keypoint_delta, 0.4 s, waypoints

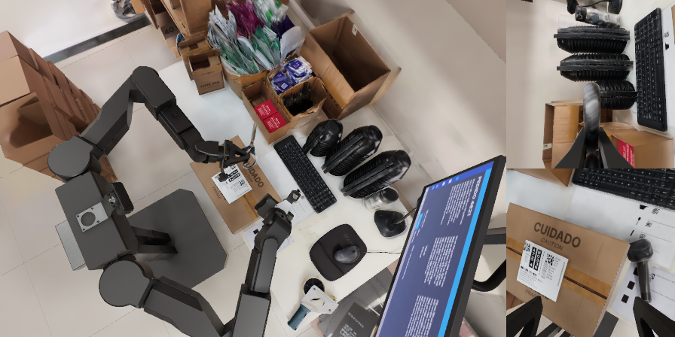R 68 1040 154, -3 86 51, 74 36 -56, 74. L -23 1040 330, 96 29 -2, -29 94 -18, 10. Camera 1331, 0 96 26, 100 0 0

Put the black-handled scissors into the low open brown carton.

R504527403533498514545483505 L510481558507477530495500543
